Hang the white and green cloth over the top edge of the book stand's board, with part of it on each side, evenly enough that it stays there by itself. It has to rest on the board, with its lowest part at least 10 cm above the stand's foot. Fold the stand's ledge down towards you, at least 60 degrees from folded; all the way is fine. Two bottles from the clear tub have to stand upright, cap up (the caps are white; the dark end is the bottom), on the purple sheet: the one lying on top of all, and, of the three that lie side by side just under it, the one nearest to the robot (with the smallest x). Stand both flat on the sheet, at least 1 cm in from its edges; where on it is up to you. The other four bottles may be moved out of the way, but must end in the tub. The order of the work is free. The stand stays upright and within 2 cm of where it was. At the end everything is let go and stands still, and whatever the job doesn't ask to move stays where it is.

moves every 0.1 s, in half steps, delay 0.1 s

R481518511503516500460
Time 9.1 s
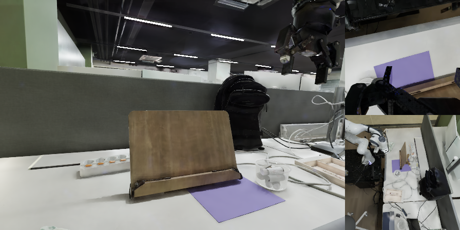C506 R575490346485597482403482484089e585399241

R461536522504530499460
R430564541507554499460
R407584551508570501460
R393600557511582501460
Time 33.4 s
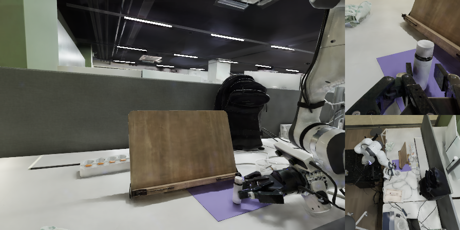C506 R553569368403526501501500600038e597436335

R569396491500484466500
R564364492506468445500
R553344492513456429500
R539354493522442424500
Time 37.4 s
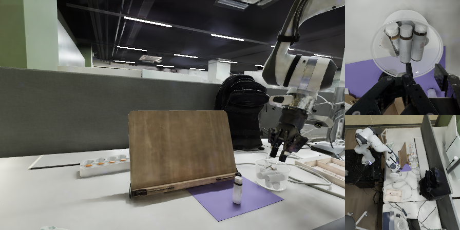C506 R595551392471596494520500402038e585409313

R496498495
R499502496
R499502496
R500502494
R499502496
hold
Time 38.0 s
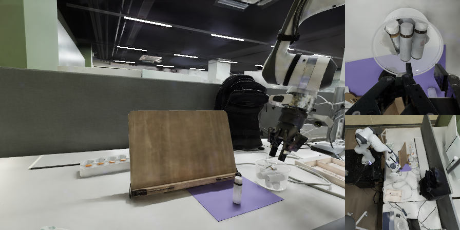C506 R595551392471595494520500402038e585408313

hold
hold
hold
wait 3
R500522503500502497481
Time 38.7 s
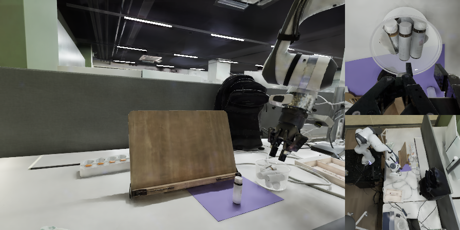C506 R595551391471595494520500402038e585408312

R497542503500504497481
R498558504500504497483
R497572505500504497494
R499572508
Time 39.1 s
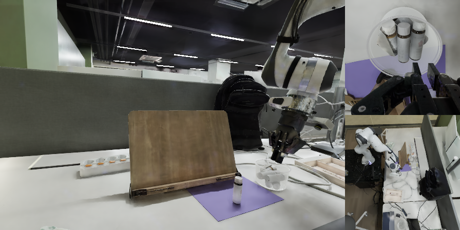C506 R594554391471596494518500402018e585409314

R502568509
R505558512
R506546513
R506538516
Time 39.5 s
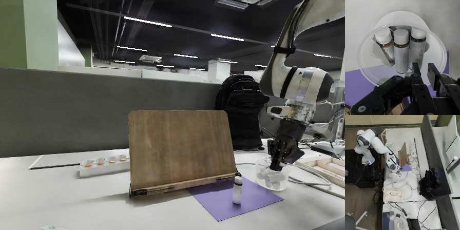C506 R593561390472596494517498401019e586412318

R506534519
R504534517
R504536517
R506536516
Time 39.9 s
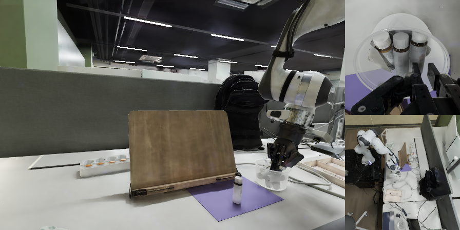C506 R593564389472596494517499401019e586413319

R507536518
R507532518
R507530515
R508530512
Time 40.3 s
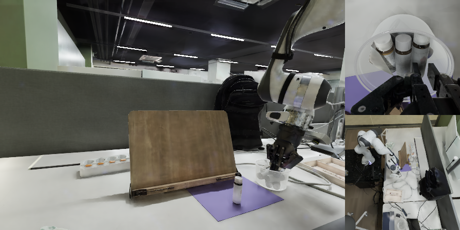C506 R593565390472596494517499401019e586414320

R508530512
R508528512
R508528512
R508528509
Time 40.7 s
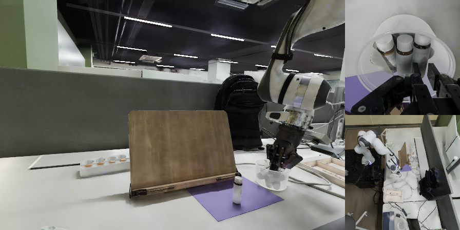C506 R593566391472596495517500401019e586415320

R507524505
R507524505
R507524505
R505524503
R505524503
R505524503
R505524503
R505524503
R505524503
R505524503
R504524507500500500513
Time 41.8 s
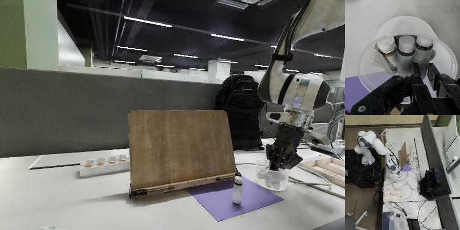C506 R593566391472596495518500402019e587415321

R503524510498500501513
R503524510498500501511
R502524509
R501526504
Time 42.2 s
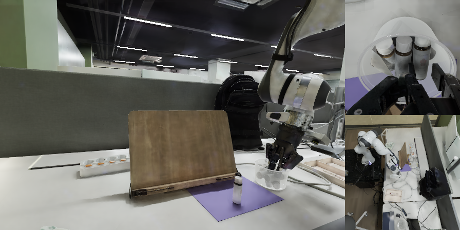C506 R594566392471596495517500401031e587415321

R501526504
R501526504
R501526504
R501526504
R501526504
R501526504
R501526504
R501526504
R501526504
R501526504
R501526504497498500469
R501528504497498500469
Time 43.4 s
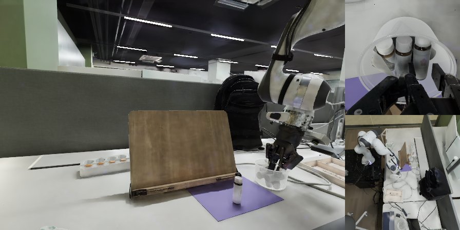C506 R594566392471596495517500401030e587415321

R501528504497498500471
R502520506499498498480
R501520504499500498480
R501520504499500498480
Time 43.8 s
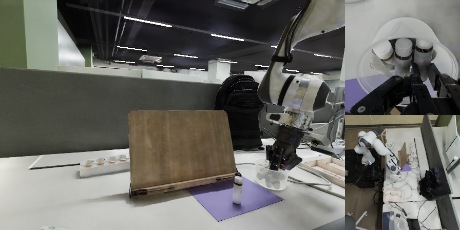C506 R594567392471596495517500401020e587416321

R501520504
R501520504
R501520504
R501520504
R501520504
R501520504
R501520504
R501520504
R501520504
R502494506
R502468506
R501440507
R501412507
R496388501
R494374492496498495490
R473372468503496476490
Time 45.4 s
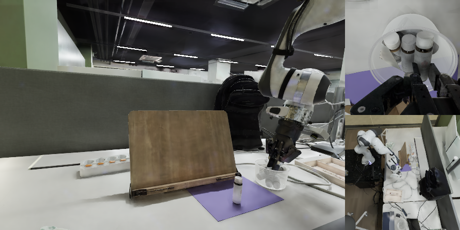C506 R594559395471596497517502402020e586412318

R449376443512494456490
R420396416519490436490
R410416406524490430490
R420438413524492445490
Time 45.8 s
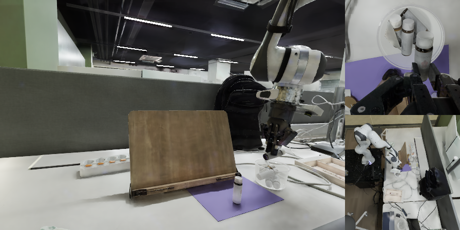C506 R589546392492600501523503403020e579403305

R433452421525496452490
R457462437524498461490
R448462436530496448490
R425468430535494436490
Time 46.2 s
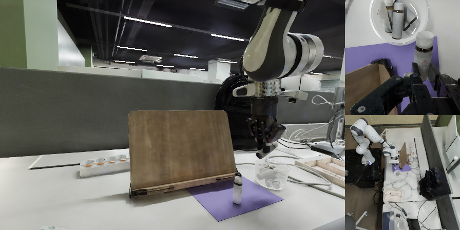C506 R577541382518598511529505405020e572397292

R398472424539490425490
R380484418542490414490
R370490424549488406490
R363500441554486406490e376546577
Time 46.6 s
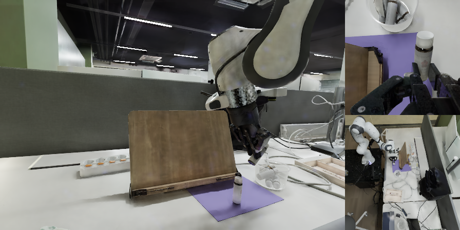C506 R563542370546586523537504407020e566397288

R357516456555484411490
R377544482546486427490
R398572500539490441490
R436592520530496458490
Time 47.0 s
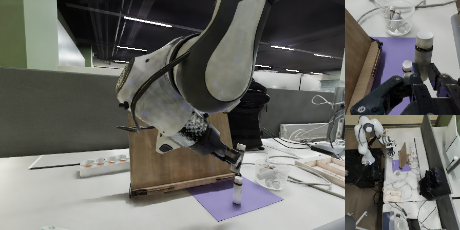C506 R543544356573553543548504413020e548405298

R465598533525500471490
R485592541521500482490
R495578544521500487490
R495558544519498492490
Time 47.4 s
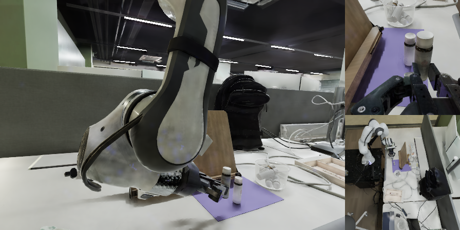C506 R538561354579540546549501413020e532423314

R491542539519496492490
R490522537519494494490
R489510536519494494490
R490504535520494496490
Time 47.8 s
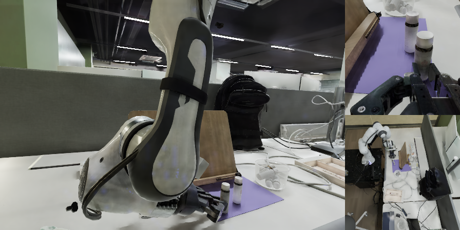C506 R539570355581538545549500413020e527433319

R490510535517494499490
R490510535517494501490
R491510536515494503490
R491510536514496504490
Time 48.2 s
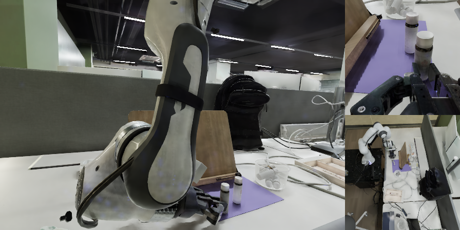C506 R538571355582535546549501413020e526434319

R491510536513496502490
R491510536513496502490
R491510536513496502490
R490510535513494502490
R490510535511494504490
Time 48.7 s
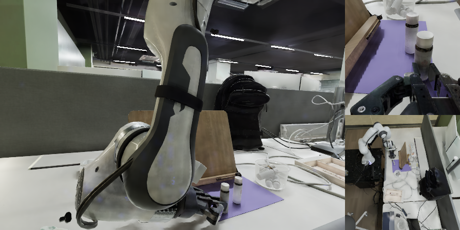C506 R538571355582534546549501413020e525435319

R490510535511494504490
R490510535511494504490
R490510535511494504490
R490510535511494504490
R490510535511494504490
R493498529511494504490
R495488522511494504490
R495484525511494504490
R498480528511494504490
R496480532511494504490
R497482537511494504490
R497486537511494504490
R497492537511494504490
R497496537511494504490
R497500537511494504490
R497504537511494504490
R496508535511494504490
R496508535511494504490
R496508535511494504490
R496508535511496504490
R496508535511496504490
R495508531511496504490
R493508519508496504490
R492508512505498503490
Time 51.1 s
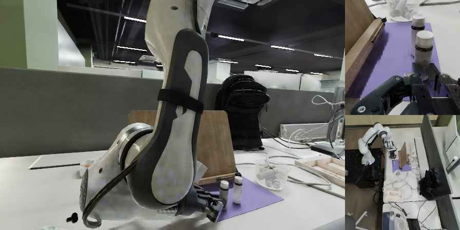C506 R539571358581533548550504413020e525435320

R492508509504498505490
R492508509
R492508509
R492508509
R492508509
R492508509
R492508509
R492508509
R492508509
R494506505504498505522
R496506501504498505522
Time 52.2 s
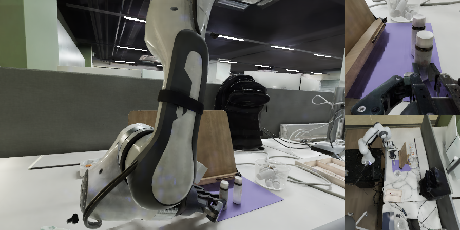C506 R539571358581533548550504413020e525436320

R496506501504498505522
R498496501504498502514
R483472496506498500505
R468448490
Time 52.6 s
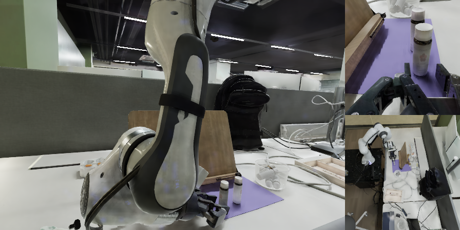C506 R539573358581534548550504414042e525437320

R452424481502500506500
R441400471499502508500
R434370459484508524500
R433348452470512539500
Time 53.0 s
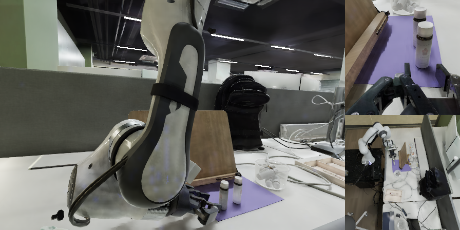C506 R532570356579538548550506414042e527432318

R424346444462516554500
R420348442461520565500
R406378436467526570500
R391410427475530569500
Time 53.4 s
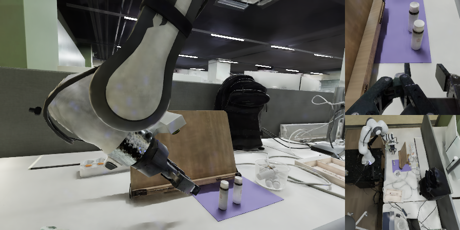C506 R515554349568567530539501408042e538415308

R379442419480532567500
R371464416481534564500
R371482416484532558500
R374490420486532554500
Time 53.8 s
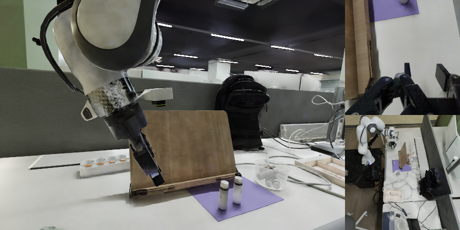C506 R493547339543590512522502403042e546405299

R383502424491530547500
R390512426494532542500
R394524425497532537500
R395532423496530532500
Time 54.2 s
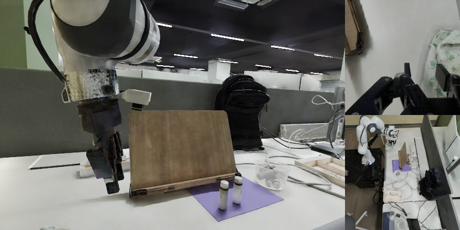C506 R473548330518598503508501400042e546405299

R402534425496528529500
R409532433497526524500e460522505
R441520456499518514500e469512498
R469508476501510507500
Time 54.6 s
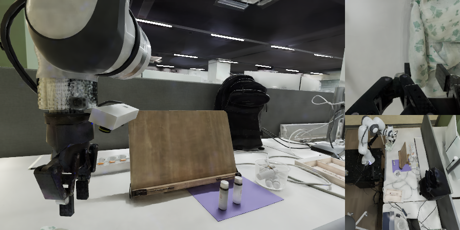C506 R458553321502600499495499400042e542409302

R489498491
R499492498
R503490497
R502490493
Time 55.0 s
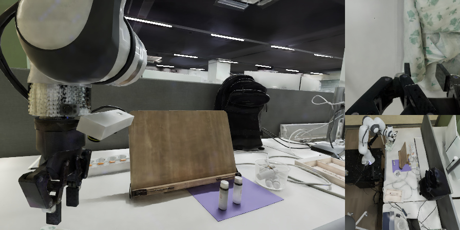C506 R455555320499600499492499400042e540410303

R502490493
R503490495
R506490498
R507492499
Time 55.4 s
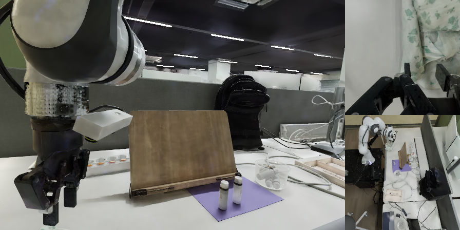C506 R455555319499600499492499400042e539410302

R508494501
R510498499
R512500498
R510502497
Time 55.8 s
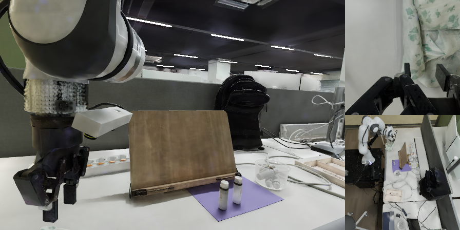C506 R455554319499600500491500400042e540409301

R509502498
R504500499
hold
hold
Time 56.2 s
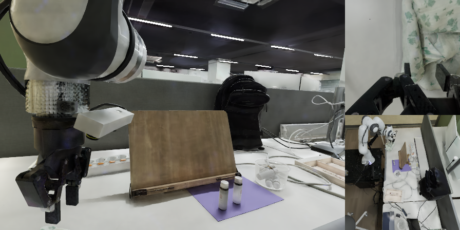C506 R456554319500600500491500400042e540409301

hold
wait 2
R511516507483498501500
R522532513466498503500
R532556522449496504500
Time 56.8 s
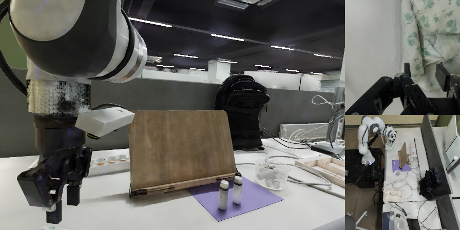C506 R457554319501600497491497400042e541410302

R534576531438496508500
R516590525447496508500
R495594515458498509500
R477582501474498509500
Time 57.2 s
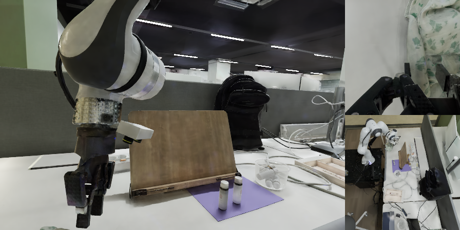C506 R466562323501597474492475404042e545415314

R469566492484498509500
R471552496492498506500
R474544506
R478534511
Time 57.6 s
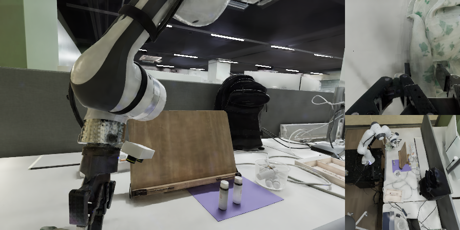C506 R465571321500594465492465407042e544424323

R479526513
R480520514502498506500
R480518514502498506500
R482518516502498506500
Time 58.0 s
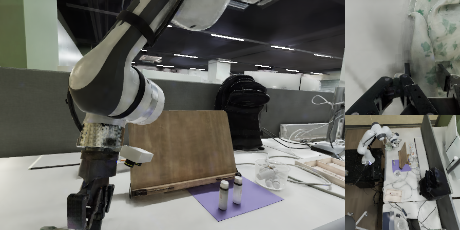C506 R465572321500593464492464407042e543426324

R485518513
R488514508
R493510504
R496502501
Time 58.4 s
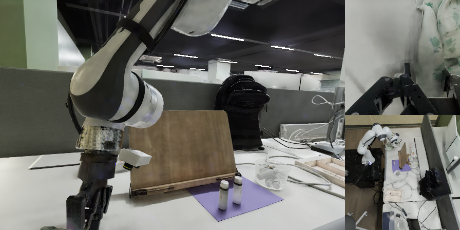C506 R463575323498594465494465407042e543428326

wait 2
R502496499
R504498499
R503498500
R503496500
R503498500
R503498500
R503498500
R503496500502502499460
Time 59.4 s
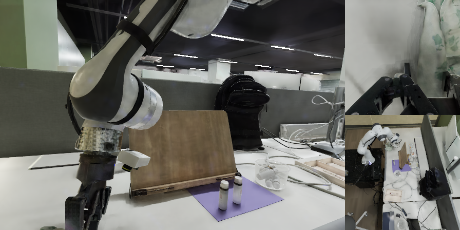C506 R462575323498594465494465407042e543428326

R503496500502502499460
R503496500502502499461
R503496500502502499471
R504498499502502499480
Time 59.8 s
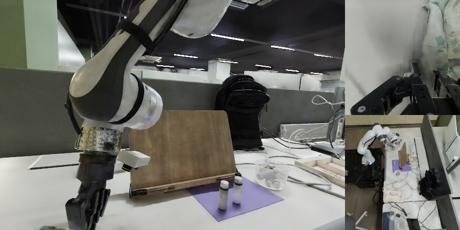C506 R462575323498594465494465406015e543428326

R504498499500502500490
R505498496500502500491
R503498497500502500491
R503498497499500498491
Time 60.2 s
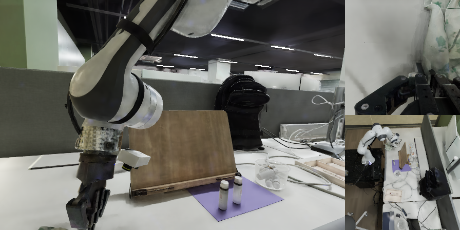C506 R462575323498594466494465406009e543428326

hold
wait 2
R502476499
R502452499
R502422499
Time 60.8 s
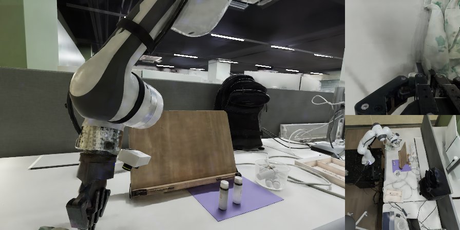C506 R462574323498594466494466406009e543427325

R505398496499502498491
R506366495499506498491
R509344495499508496491
R512326495500510494491
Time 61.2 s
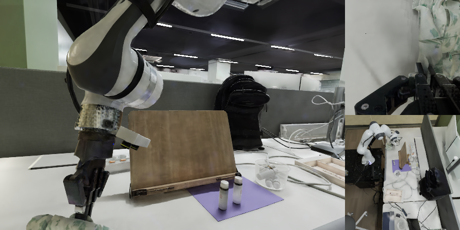C506 R461561324496594466492466406009e548419320

R513318497502510496491
R512316508503516495491
R511318519503518495491
R505326543506526495491
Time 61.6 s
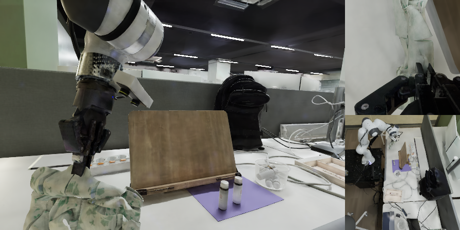C506 R461536325495594467484467407009e554407307

R495330562506532495491e510454392
R483340585506540495491
R472346600506546495491
R466356611506550498491
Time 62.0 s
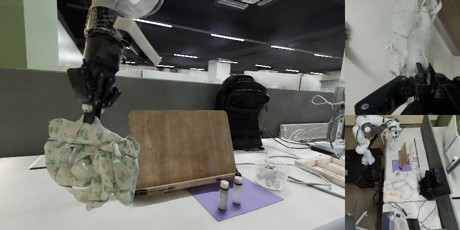C506 R461514335494596474466474410009e557399292

R461362615503552497491
R462370622505552496491
R463374626503552495491
R463380629503552495491
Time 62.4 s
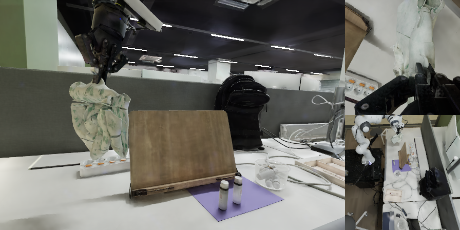C506 R458494352489598484442481421009e557399291

R465386632502552496491
R492406636499552496491
R519426636497550497491
R557460625496542498491
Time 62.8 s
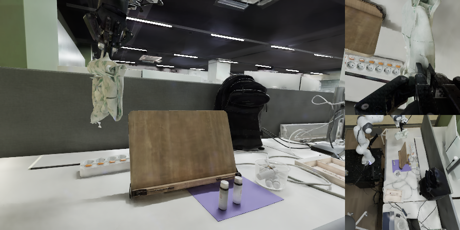C506 R456476370488599493422487439009e556401297

R583488610494534500491
R603510593493526498491
R614520579492522499491
R618526568493520501491
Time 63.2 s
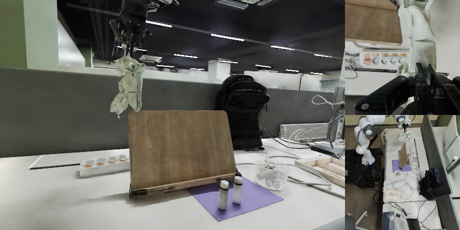C506 R468473387488599496412487454009e558402301

R620532558493518501491
R615536549494512502491
R609542544495508504491
R598548538498502504491
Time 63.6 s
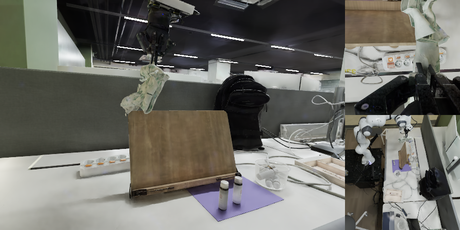C506 R486477396490599495407488465009e562402301

R591556536500498506491
R585560532500496506491
R583560529500496506491
R583560529501496507491e511498501
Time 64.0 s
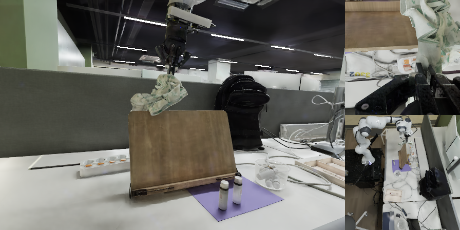C506 R501485402490599495406489467009e565401301

R580560529499496508491
R577560529501494507491
R570558527500494506491
R560558525500494506491
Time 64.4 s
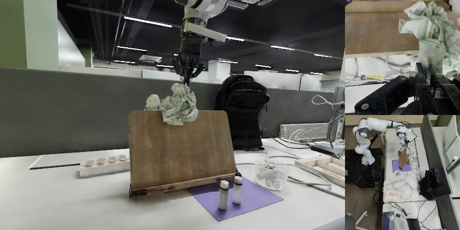C506 R514493407490599495406489467009e568401302

R555558524500494506491
R549560527498494507491
R547562528498494507491
R546564529498494507491
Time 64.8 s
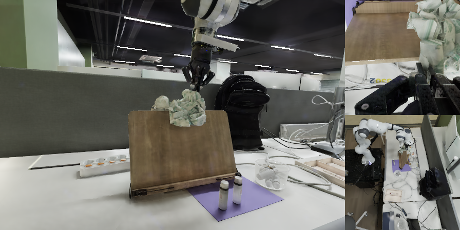C506 R524500409490599495406489467009e569402303

R546566529500494506491
R531550524500494506491
R516536518500494506491
R502522514501492504491
